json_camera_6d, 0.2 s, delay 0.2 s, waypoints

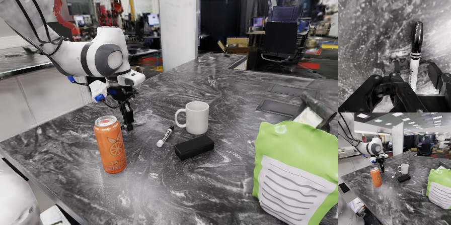R -158 45 769, 5 88 46, -39 -41 82, 46. Camera 402, -4 -89 -46
{"arm": {"position": [-0.158, 0.045, 0.769], "rotation": [-0.918, 0.225, -0.326, -0.393, -0.408, 0.824], "gripper": 0.046}}

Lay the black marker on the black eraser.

{"arm": {"position": [-0.158, 0.046, 0.771], "rotation": [-0.914, 0.220, -0.342, -0.404, -0.407, 0.819], "gripper": 0.000}}
